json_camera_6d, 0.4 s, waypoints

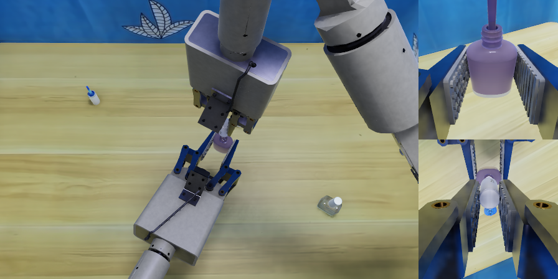R 23 -25 555, -2 32 95, -87 -47 14, 14. L 21 9 647, 42 -69 59, 90 43 -13, 31. Camera 777, 2 -33 -95
{"right": {"position": [0.023, -0.025, 0.555], "rotation": [-0.486, 0.824, -0.290, -0.874, -0.466, 0.139], "gripper": 0.014}, "left": {"position": [0.021, 0.009, 0.647], "rotation": [0.159, -0.580, -0.799, 0.895, 0.426, -0.131], "gripper": 0.031}}

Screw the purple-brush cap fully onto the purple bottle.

{"right": {"position": [0.023, -0.021, 0.569], "rotation": [-0.494, 0.817, -0.296, -0.869, -0.474, 0.142], "gripper": 0.000}, "left": {"position": [0.021, 0.008, 0.647], "rotation": [0.159, -0.581, -0.798, 0.895, 0.426, -0.131], "gripper": 0.013}}
